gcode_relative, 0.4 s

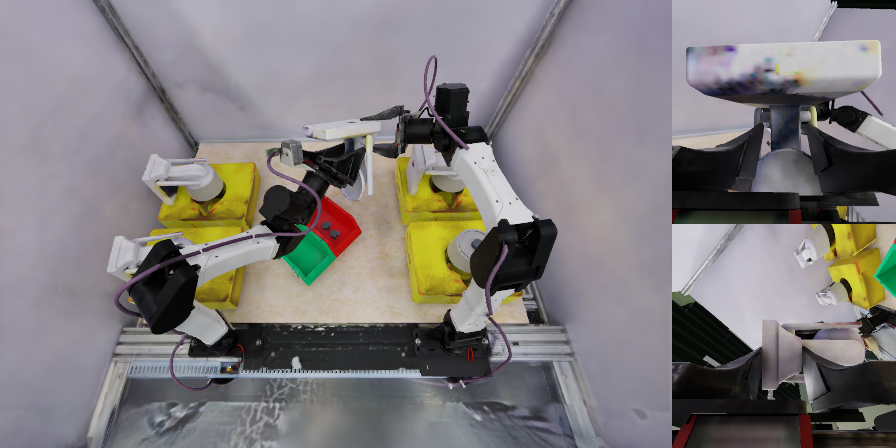R 395 -76 382, 23 96 -18, -59 -1 -81, 55. L 353 -38 375, 74 -50 45, -68 -56 47, 63. Camera -111 -23 857, 49 3 -87, 0 -100 -3

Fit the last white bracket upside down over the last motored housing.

T1 G91 G1 X-13.0 Y-14.0 Z-15.9 A-11.7 B-4.9 C-6.0 S15.2
T2 G91 G1 X-26.8 Y59.6 Z-30.0 A10.1 B-1.8 C3.9 S63.4
